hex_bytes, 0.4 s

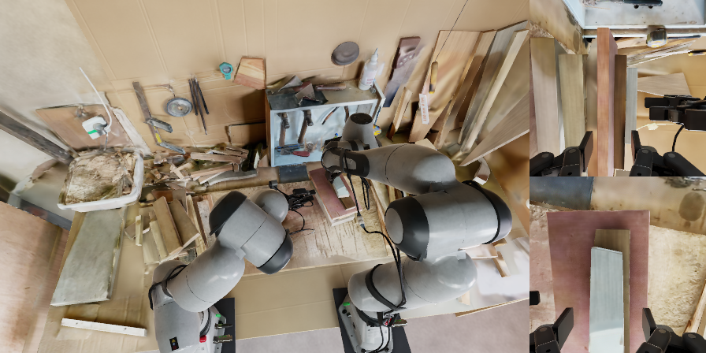R 289 1002 647, 0 100 -1, 96 0 29, 75. L 175 1053 601, 94 7 32, 6 -100 4, 44. Camera 1174, -2 83 55, 100 2 0

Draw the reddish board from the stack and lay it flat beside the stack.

8088019668008008002BD7FD8019957C180A7FD810
